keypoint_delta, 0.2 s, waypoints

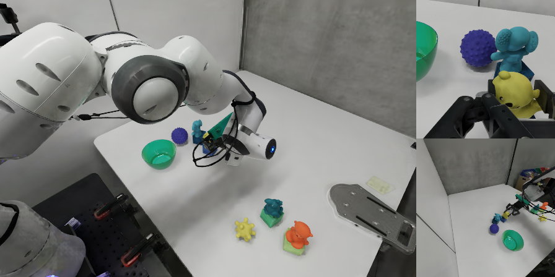R -10 625 688, -60 44 67, 71 -10 70, 51. Camera 737, -1 68 73, 100 2 0

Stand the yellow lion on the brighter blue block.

R502502506527487533472495477
